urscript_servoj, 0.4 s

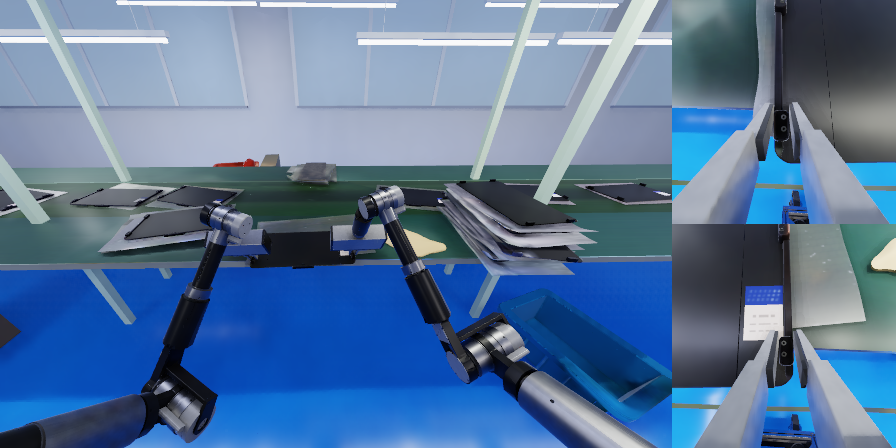R joints 156 -105 -109 -65 0 101 21, 736 -59 30, 53 3 -85, 6 -100 0, 12. L joints -125 -103 115 -102 14 111 -24, 716 269 27, 54 3 -84, 6 -100 0, 12. Torso joints 303. Base. Camera 136 -1 510, 85 0 -53, 0 -100 0
servoj([2.7267, -1.8361, -1.8960, -1.1345, 0.0040, 1.7650, 0.3687]) # right
rq_move(217) # right
servoj([-2.1884, -1.8041, 2.0002, -1.7846, 0.2371, 1.9317, -0.4224]) # left
rq_move(216) # left
set_torso([0.303])
set_base([0.000, 0.000, 0.0000])

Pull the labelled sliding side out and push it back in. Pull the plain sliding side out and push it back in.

servoj([2.7148, -1.8109, -1.8941, -1.1655, 0.0190, 1.7720, 0.3531]) # right
rq_move(255) # right
servoj([-2.1893, -1.7573, 2.0094, -1.8074, 0.1852, 1.9356, -0.4446]) # left
rq_move(255) # left
